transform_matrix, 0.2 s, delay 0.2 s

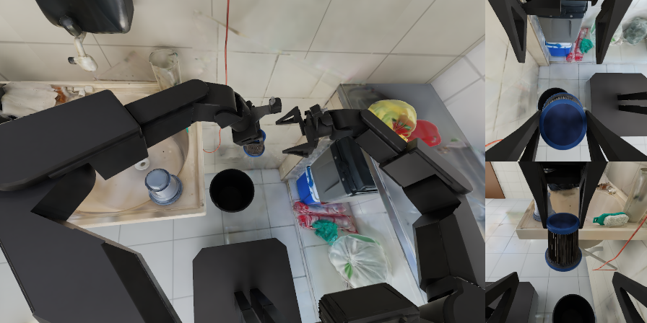R 466 -71 143, 1 94 -35, 100 -1 0, 99. L 462 11 162, 0 -62 -78, -100 0 0, 46. Camera 184 153 623, 39 -17 -90, -13 -98 12
right matrix: -0.002 1.000 0.007 0.466 0.346 -0.006 0.938 -0.071 0.938 0.004 -0.346 0.143; gripper: 0.099
left matrix: -0.003 -1.000 -0.003 0.462 -0.783 0.004 -0.622 0.011 0.622 0.000 -0.783 0.162; gripper: 0.046

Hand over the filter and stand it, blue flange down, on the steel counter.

right matrix: -0.002 1.000 0.007 0.466 0.345 -0.006 0.938 -0.071 0.938 0.004 -0.345 0.143
left matrix: 0.006 -1.000 0.002 0.467 -0.788 -0.006 -0.616 0.012 0.616 0.002 -0.788 0.158; gripper: 0.034
